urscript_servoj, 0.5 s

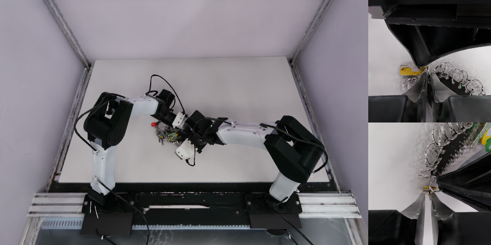R joints 49 100 56 -22 -2 -89, 274 -34 43, 24 34 -91, 59 69 41, 3. L joints -28 123 74 -32 68 91, 287 -6 43, -38 -85 -36, -87 46 -17, 2. Camera -115 -1 853, 49 3 -87, 0 -100 -3
servoj([0.8564, 1.7504, 0.9744, -0.3790, -0.0313, -1.5610]) # right
rq_move(245) # right
servoj([-0.4921, 2.1510, 1.2903, -0.5658, 1.1873, 1.5914]) # left
rq_move(250) # left

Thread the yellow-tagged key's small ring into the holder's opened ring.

servoj([0.8433, 1.7555, 0.9896, -0.3948, -0.0349, -1.5874]) # right
rq_move(255) # right
rq_move(255) # left
